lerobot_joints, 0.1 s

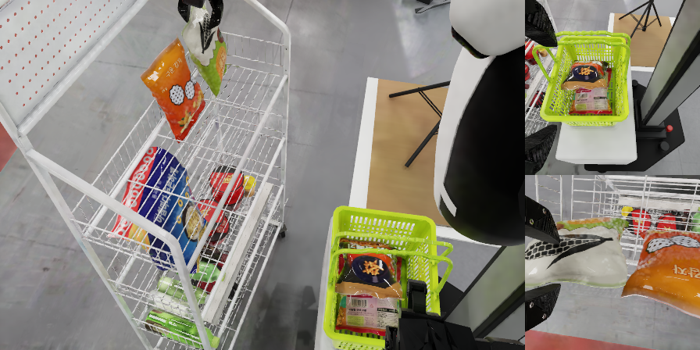R joints -65 -47 50 -54 34 3 76, 607 -518 198, 25 -15 -96, 97 -3 26, 53. L joints -41 104 -81 -144 -51 -36 -23, 87 188 129, -15 -52 -84, 3 85 -53, 96. Camera 302 509 923, 8 -60 -79, -99 -13 0
{"right_j1.pos": -65.2, "right_j2.pos": -46.9, "right_j3.pos": 49.8, "right_j4.pos": -53.6, "right_j5.pos": 34.1, "right_j6.pos": 2.9, "right_j7.pos": 76.2, "right_grip.pos": 55, "left_j1.pos": -41.4, "left_j2.pos": 104.0, "left_j3.pos": -81.1, "left_j4.pos": -144.1, "left_j5.pos": -51.0, "left_j6.pos": -35.9, "left_j7.pos": -22.5, "left_grip.pos": 100}

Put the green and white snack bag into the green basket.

{"right_j1.pos": -64.8, "right_j2.pos": -48.3, "right_j3.pos": 49.3, "right_j4.pos": -56.3, "right_j5.pos": 33.2, "right_j6.pos": 3.7, "right_j7.pos": 78.5, "right_grip.pos": 50, "left_j1.pos": -41.4, "left_j2.pos": 104.0, "left_j3.pos": -81.1, "left_j4.pos": -144.1, "left_j5.pos": -51.0, "left_j6.pos": -35.9, "left_j7.pos": -22.5, "left_grip.pos": 100}
